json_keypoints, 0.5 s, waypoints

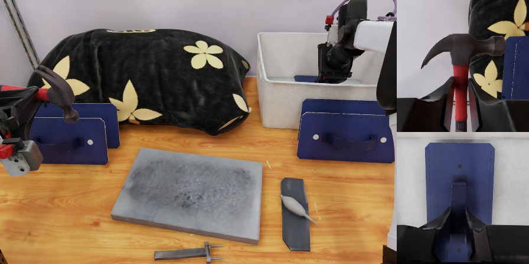R 603 -355 72, 67 -1 -74, -3 -100 -2, 20. L 283 298 236, 75 -66 -1, -2 -1 -100, 22. Camera -155 -23 549, 75 4 -67, 3 -100 -2
{"right": {"points": [523.1, -353.8, 161.0, 604.1, -334.9, 72.2, 602.9, -374.7, 71.5]}, "left": {"points": [193.0, 377.4, 237.5, 282.6, 297.9, 215.2, 283.5, 298.3, 257.6]}}

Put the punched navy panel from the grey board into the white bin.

{"right": {"points": [526.6, -353.0, 139.7, 607.3, -346.2, 50.5, 606.5, -366.2, 50.5]}, "left": {"points": [193.0, 377.4, 237.5, 282.8, 298.0, 226.4, 283.3, 298.2, 246.4]}}
